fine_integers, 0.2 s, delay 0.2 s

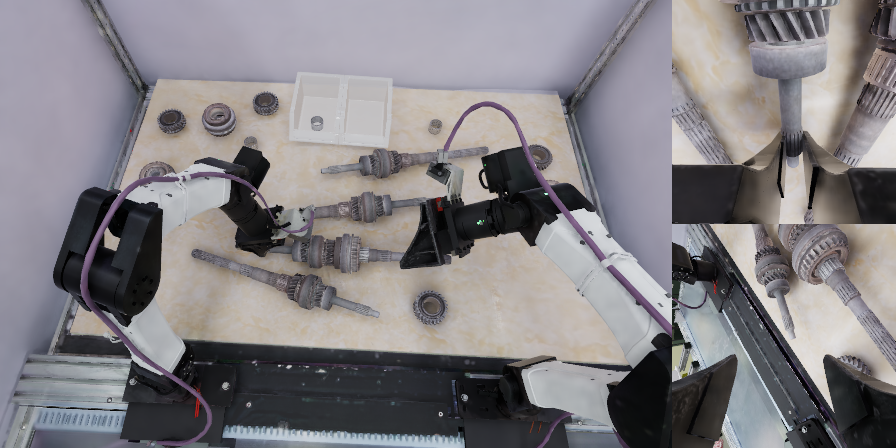R 211 -113 179, 5 80 -59, 52 -53 -67, 86. L 277 183 26, -10 -37 -92, -99 7 8, 17. Camera -81 16 840, 46 2 -89, 4 -100 0
21074,-11317,17930,-21558,-5763,-3592,8586,27743,18274,2577,19143,-20237,2923,1711

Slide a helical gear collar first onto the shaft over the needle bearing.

18875,-14218,16815,-23459,-1102,-1379,8572,27744,18277,2576,19143,-20239,2922,0
